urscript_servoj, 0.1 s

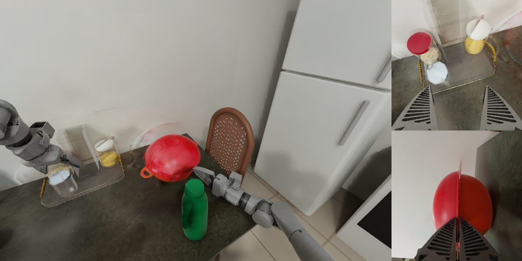R joints -41 -11 -6 -61 78 -47 34, 595 25 110, 61 79 4, 3 3 -100, 3. L joints 42 86 -1 -91 -124 69 46, 506 556 206, 39 15 -91, 25 -97 -5, 117. Base. Camera 48 24 679, 85 0 -53, 0 -100 0
servoj([-0.7181, -0.1842, -0.1058, -1.0671, 1.3552, -0.8270, 0.5927]) # right
rq_move(249) # right
servoj([0.7292, 1.5013, -0.0111, -1.5859, -2.1690, 1.2102, 0.7965]) # left
rq_move(7) # left
set_base([0.000, 0.000, 0.0000])

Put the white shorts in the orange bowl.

servoj([-0.7144, -0.1854, -0.1074, -1.0602, 1.3535, -0.8256, 0.5968]) # right
rq_move(255) # right
rq_move(4) # left
set_base([0.000, 0.000, -0.0001])
